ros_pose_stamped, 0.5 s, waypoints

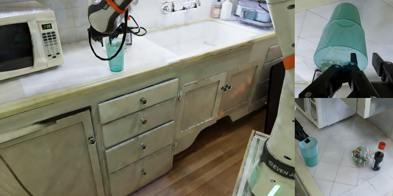R 739 -202 141, 33 -38 -86, 68 73 -7, 32. Camera 107 510 484, 42 -71 -56, -86 -51 0
pose: {position: {x: 0.7393, y: -0.2021, z: 0.1409}, orientation: {x: 0.343, y: 0.902, z: -0.124, w: 0.229}}
gripper: {position: 0.0322}

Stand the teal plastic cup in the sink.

pose: {position: {x: 0.7438, y: -0.2021, z: 0.1392}, orientation: {x: 0.343, y: 0.903, z: -0.112, w: 0.233}}
gripper: {position: 0.0319}
